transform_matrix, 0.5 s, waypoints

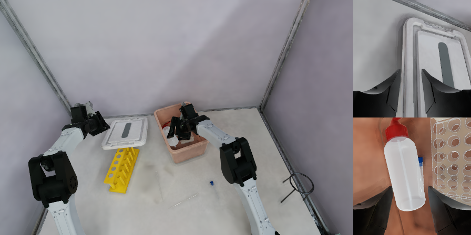R 532 -16 56, 46 50 -73, 10 -85 -51, 61. L 583 346 107, 76 -9 -64, 18 -92 35, 35. Camera -76 -19 853, 68 -2 -73, -6 -100 -3
right matrix: 0.880 0.098 0.464 0.532 -0.167 -0.852 0.496 -0.016 0.444 -0.514 -0.734 0.056; gripper: 0.061
left matrix: 0.623 0.175 0.763 0.583 0.375 -0.922 -0.094 0.346 0.686 0.345 -0.640 0.107; gripper: 0.035

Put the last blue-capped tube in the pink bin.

right matrix: 0.866 0.121 0.485 0.468 -0.121 -0.891 0.438 -0.060 0.485 -0.438 -0.757 0.171
left matrix: 0.623 0.173 0.763 0.583 0.375 -0.922 -0.096 0.346 0.687 0.346 -0.639 0.108
